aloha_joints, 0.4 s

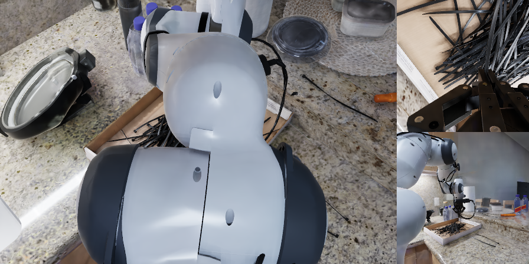R joints 17 33 8 -90 -2 129 -29, 657 304 115, 6 9 -99, -82 58 0, 4. Camera 98 12 861, 49 28 -82, 50 -86 0
[0.305, 0.583, 0.137, -1.563, -0.034, 2.252, -0.500, 0.04]

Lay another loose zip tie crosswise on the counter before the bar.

[0.207, 0.396, 0.160, -1.882, -0.019, 2.361, -0.727, 0.00]
